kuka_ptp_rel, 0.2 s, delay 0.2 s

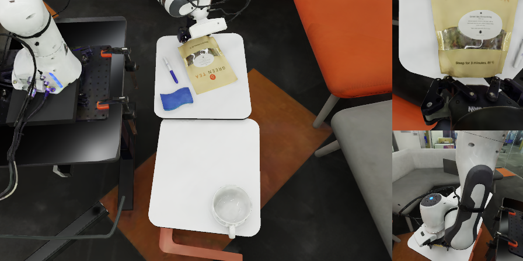R joints 21 49 3 -122 -9 169 -78, 467 227 19, -2 0 -100, -95 -32 2, 88. Camera 400 -722 1098, 3 45 -89, 100 -7 0

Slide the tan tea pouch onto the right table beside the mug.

PTP_REL {A1 -2.36, A2 0.01, A3 -0.25, A4 0.34, A5 0.01, A6 -0.42, A7 -0.08}
GRIP(87.5)
